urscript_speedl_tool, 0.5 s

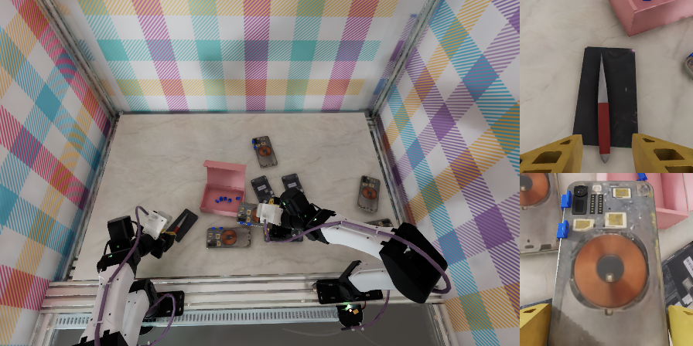R 54 894 366, -56 75 36, 16 -33 93, 72. L -282 902 313, 34 72 61, 87 -1 -48, 31. Camera 965, 2 86 52, 100 -2 0

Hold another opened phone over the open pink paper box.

speedl(in_tool([0.022, 0.010, 0.027, 0.02, 0.00, -0.03]), a=5) # right
rq_move(105) # right
speedl(in_tool([0.000, 0.000, 0.000, 0.00, 0.00, 0.00]), a=5) # left
rq_move(168) # left
